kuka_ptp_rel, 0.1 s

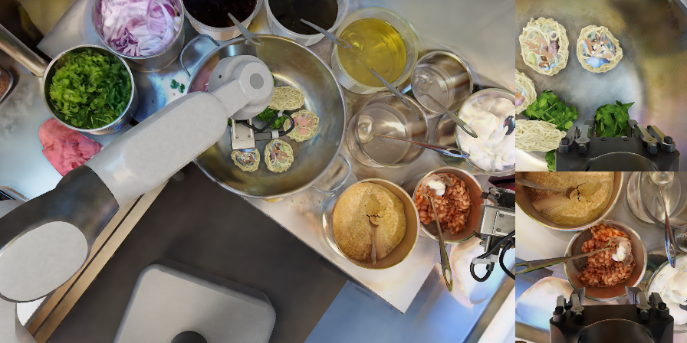R joints -106 -58 49 67 42 5 -66, 603 -400 173, 15 -12 -98, 97 19 13, 59. L joints 135 81 -78 -51 -21 -30 64, 659 101 26, 9 4 -99, -44 90 0, 41. Camera 448 54 949, 11 -5 -99, 33 -94 8

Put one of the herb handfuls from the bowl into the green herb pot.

R: GRIP(59.0)
L: PTP_REL {A1 -0.31, A2 -0.09, A3 -0.13, A4 -0.13, A5 -0.22, A6 -0.02, A7 0.24}
L: GRIP(38.1)
